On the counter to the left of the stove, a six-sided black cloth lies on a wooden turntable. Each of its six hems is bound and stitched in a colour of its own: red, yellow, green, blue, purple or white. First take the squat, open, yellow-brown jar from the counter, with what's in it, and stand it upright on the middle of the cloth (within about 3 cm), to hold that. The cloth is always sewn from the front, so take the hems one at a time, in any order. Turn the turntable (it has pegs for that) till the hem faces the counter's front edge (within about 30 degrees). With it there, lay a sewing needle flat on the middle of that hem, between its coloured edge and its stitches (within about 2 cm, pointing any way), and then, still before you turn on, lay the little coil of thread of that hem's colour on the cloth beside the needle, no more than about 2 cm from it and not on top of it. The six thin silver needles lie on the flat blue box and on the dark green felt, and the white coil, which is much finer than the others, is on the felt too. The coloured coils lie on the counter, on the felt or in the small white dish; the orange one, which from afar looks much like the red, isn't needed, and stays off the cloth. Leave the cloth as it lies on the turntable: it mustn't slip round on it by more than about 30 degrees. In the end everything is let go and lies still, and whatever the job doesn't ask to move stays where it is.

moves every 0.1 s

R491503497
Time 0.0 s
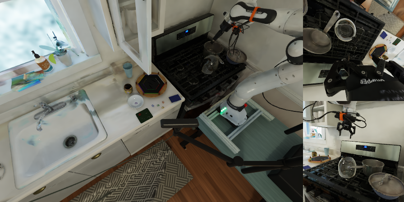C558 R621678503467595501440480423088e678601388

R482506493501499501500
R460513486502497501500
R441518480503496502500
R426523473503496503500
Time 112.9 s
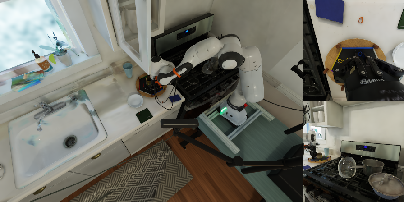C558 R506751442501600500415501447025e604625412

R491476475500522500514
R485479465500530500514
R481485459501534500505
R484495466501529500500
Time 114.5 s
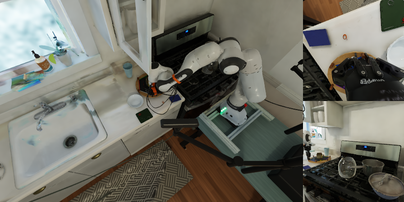C558 R504753428502600499404502473034e603625405

R548499518500478502500
R552498524501475502500
R554496528501474502500
R550496532501473502500
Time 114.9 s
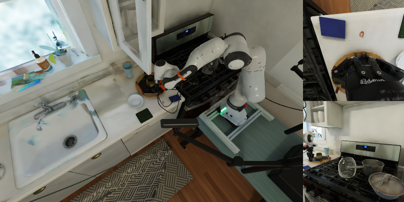C558 R517754435503600499413502451034e608620408

R546495535501473503500
R537495533502476503500
R529496530502479503500
R521496522502484503500
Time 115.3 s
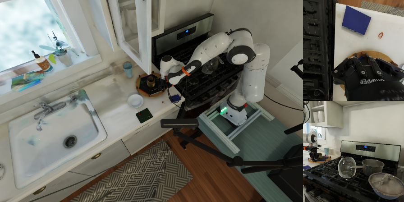C558 R527754445503600498426501433034e614617412

R514497516502487503500
R509497509502491502500
R506497504502495502500
R504498502502497502500
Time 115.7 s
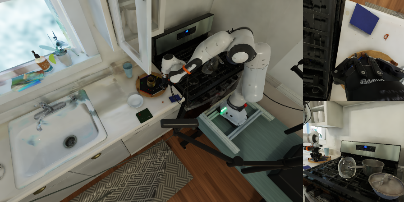C558 R529753447502600498431500428034e615616414

R504498501502498502500
R504497501502498502500
R503497502502498502500
R503497502502499502500
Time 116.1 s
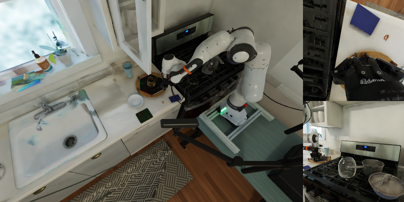C558 R529753447502600499432500427034e616615414

R503498502
R502499501
hold
hold
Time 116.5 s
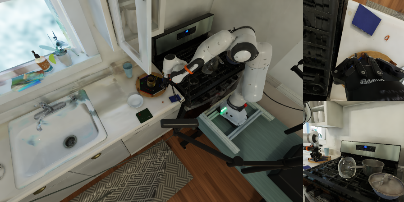C558 R530753448500600500433500426034e617615414

hold
hold
hold
hold
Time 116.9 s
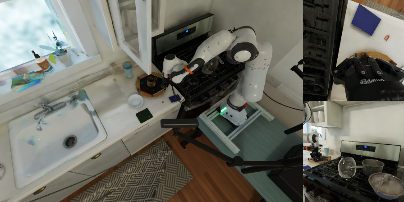C558 R530753448500600500432500427034e617614414

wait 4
R498496499
R497492498
R496484497
R496476497
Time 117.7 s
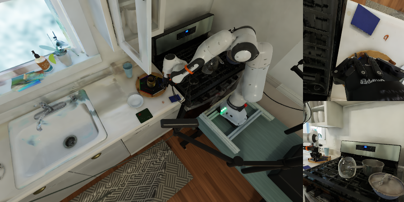C558 R530751447500600500432500427034e617614413

R488477483500498499500
R481480468500497499500
R468487447500493498500
R459493433499491498500
